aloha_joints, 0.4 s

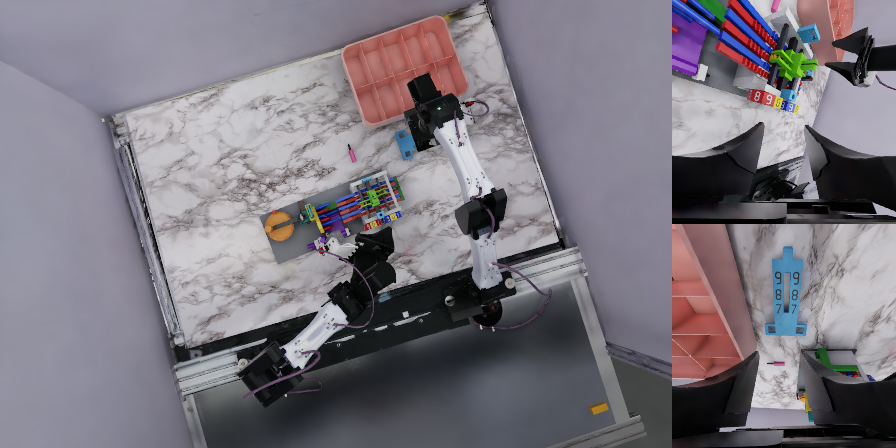R joints 6 136 132 -83 8 93, 470 -245 103, 5 -12 -99, -100 -5 -5, 60. L joints -68 92 53 -2 -35 -98, 233 -70 129, 77 -34 -54, 32 -52 79, 57. Camera 228 49 1462, 5 -1 -100, -29 -96 0
[-1.178, 1.606, 0.926, -0.043, -0.611, -1.702, 0.64, 0.100, 2.374, 2.310, -1.456, 0.143, 1.616, 0.67]

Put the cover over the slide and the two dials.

[-1.178, 1.606, 0.926, -0.043, -0.611, -1.702, 0.64, 0.090, 2.385, 2.251, -1.432, 0.122, 1.621, 0.67]
